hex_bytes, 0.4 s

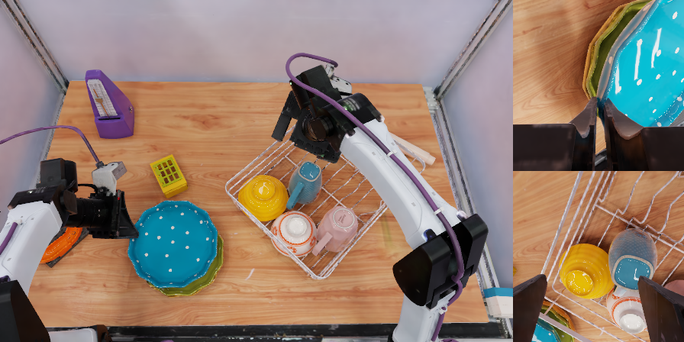R 115 686 435, -2 85 53, 93 21 -31, 91. L -259 801 271, 50 82 28, 86 -47 -18, 6. Camera 891, 2 88 47, 100 -2 0

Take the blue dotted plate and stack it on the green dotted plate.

7E184781A7837C47E40027FE8097FF7FE7EE7F6FFF
